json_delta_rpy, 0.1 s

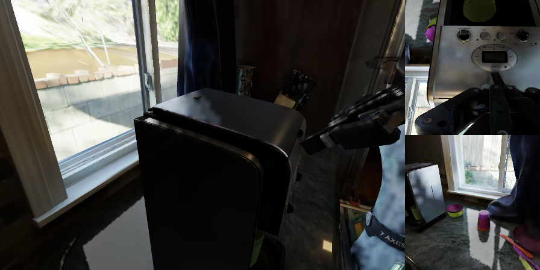R 222 236 320, 73 -5 -69, 6 100 -1, 0. Camera 240 538 446, 41 -83 -39, -90 -44 0

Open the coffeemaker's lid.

{"arm": {"position": {"x": 0.5, "y": -0.4, "z": 1.5}, "grip": 0.01}}
